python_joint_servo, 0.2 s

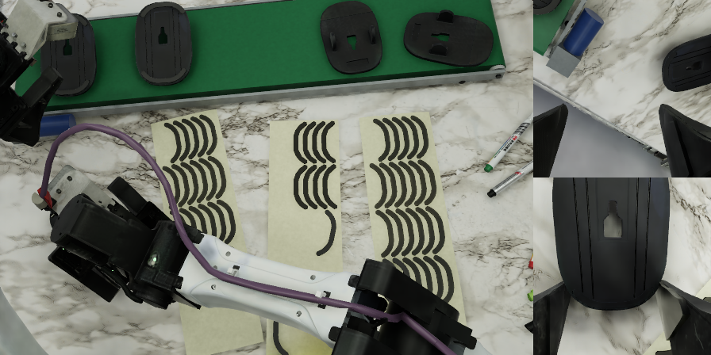R joints 71 150 129 -24 12 10, 243 293 21, 42 59 -69, 82 -57 1, 79. L joints 16 117 116 -83 14 60, 381 406 157, 15 -18 -97, -71 -70 2, 87. Camera 4 0 852, 38 10 -92, 4 -99 -9
right.servo_j([1.239, 2.616, 2.245, -0.425, 0.204, 0.172])
right.gripper.move(0.079)
left.servo_j([0.276, 2.038, 2.020, -1.443, 0.237, 1.042])
left.gripper.move(0.087)

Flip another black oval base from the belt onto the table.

right.gripper.move(0.064)
left.servo_j([0.273, 2.036, 2.023, -1.439, 0.239, 1.040])
left.gripper.move(0.083)
